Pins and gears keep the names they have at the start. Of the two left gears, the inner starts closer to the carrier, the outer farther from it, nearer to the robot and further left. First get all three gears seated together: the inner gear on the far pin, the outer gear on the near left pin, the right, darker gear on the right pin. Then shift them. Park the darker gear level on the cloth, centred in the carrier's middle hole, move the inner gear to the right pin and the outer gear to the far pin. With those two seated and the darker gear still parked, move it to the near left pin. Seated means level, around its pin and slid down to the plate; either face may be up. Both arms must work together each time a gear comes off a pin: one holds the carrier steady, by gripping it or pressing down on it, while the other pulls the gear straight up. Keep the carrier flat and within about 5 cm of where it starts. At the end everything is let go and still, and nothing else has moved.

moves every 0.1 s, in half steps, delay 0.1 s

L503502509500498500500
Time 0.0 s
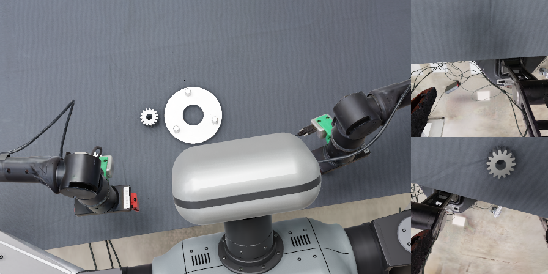C581 R571795279502596471592509538095 L455792258508598480599494509095

L509512534500488500500
L520522566500476500500
L530534594500466502500
L537544615502460502500
L543552628502456502500
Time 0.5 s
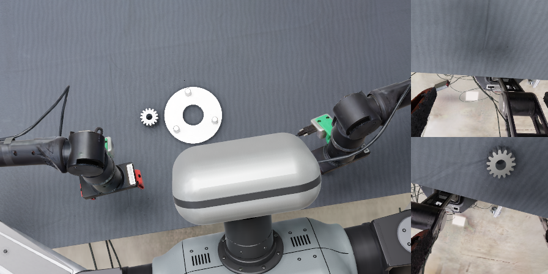C581 R571795279502596471592509538095 L458797271509598481596496527095

L546556635500454502500
L546558633500454502500
L544558624501456504500
L540554609501460504500
L535546590500466502500
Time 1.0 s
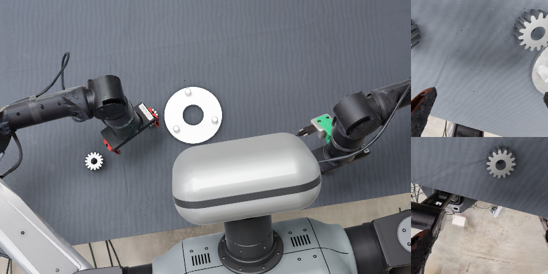C581 R571795279502596471592509538095 L466810301512598485578500563095

L528536569500474502500
L518522543502484502500
L511510520502494500500
L505504509
L501502506
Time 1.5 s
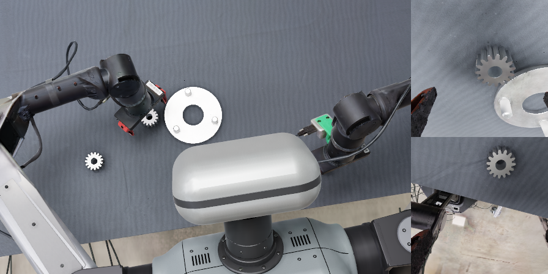C581 R571795279502596471592509538095 L471816313512598487567501574095

L501502504
L503500505
L501500504
L501500504
hold
hold
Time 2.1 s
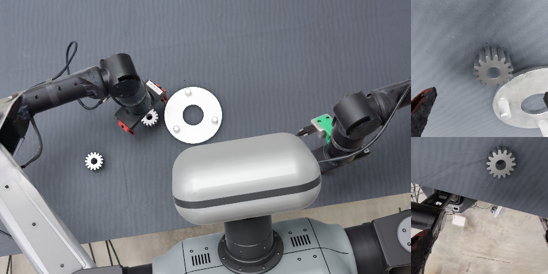C581 R571795279502596471592509538095 L471816313513598487567501574095

hold
hold
L501508504500498500467
L501514506500500500467
L501516506500500500479
L502512502
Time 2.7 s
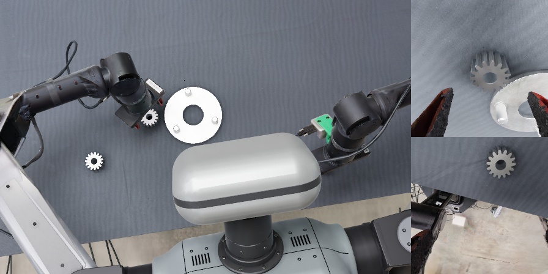C581 R571795279502596471592509538095 L471818314513598488566501575064

L502510500
L500512498
L500514498
L500514498
L502510498
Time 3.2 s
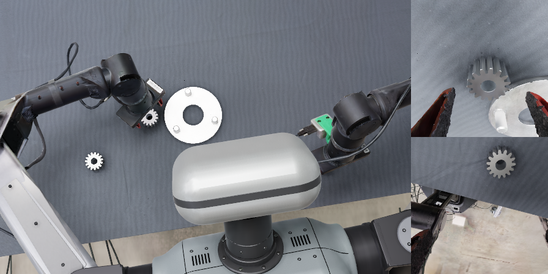C581 R571795279502596471592509538095 L471820315513598488566501575062

L502510498
L500510500
L500510498
L500508498
L500508498
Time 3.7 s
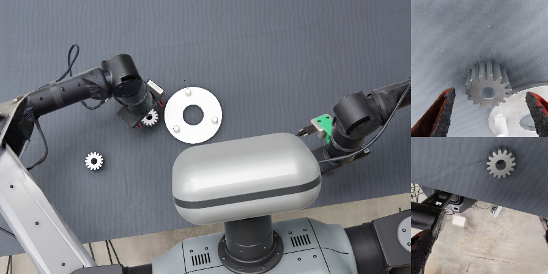C581 R571795279502596471592509538095 L471823315513598488566501575062

L500506498
L500506498
L500506498
L500508498
L500508498
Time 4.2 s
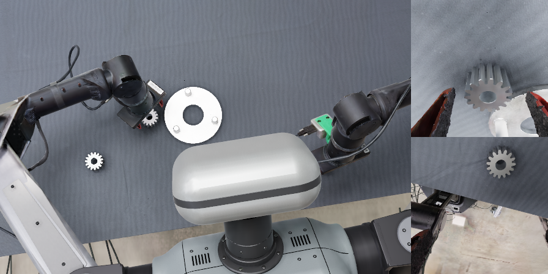C581 R571795279502596471592509538095 L471824315513598488566501575062

L500506498
L500506498
L500506498
L500508498
L500506498
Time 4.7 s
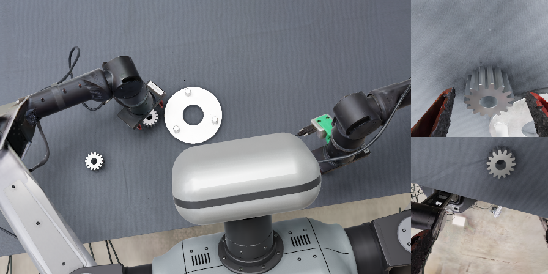C581 R571795279502596471592509538095 L471825315513598488566501575062

L500504498
hold
hold
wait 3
L500500500500500500460
L502500500500500500460
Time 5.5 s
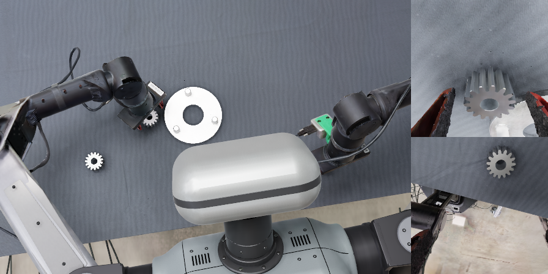C581 R571795279502596471592509538095 L471826315513598488566501575056

L500500500500500500460
L500500500500500500460
L502500500500500500460
L502500500500500500460
L500472500
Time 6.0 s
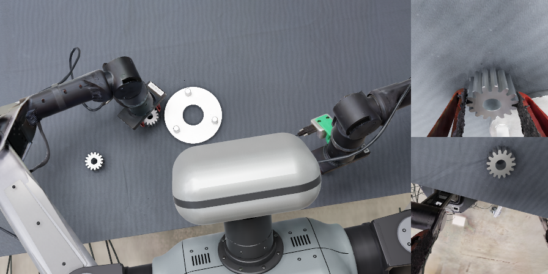C581 R571795279502596471592509538095 L471826315513598488566501575042

L500444500
L528422518500516500490
L555416537502534500490
L550446532502526500490
L530474513502510498490
L502492500
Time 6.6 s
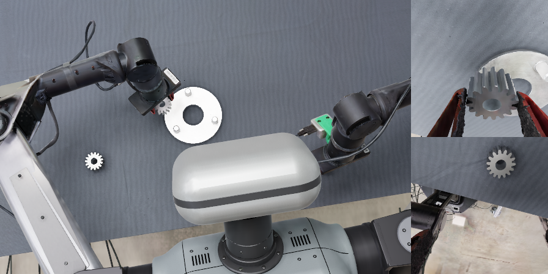C581 R571795279502596471592509538095 L480813319512598487576500564042

L492496499
L494496499
L494496499
L494496501
L496496501
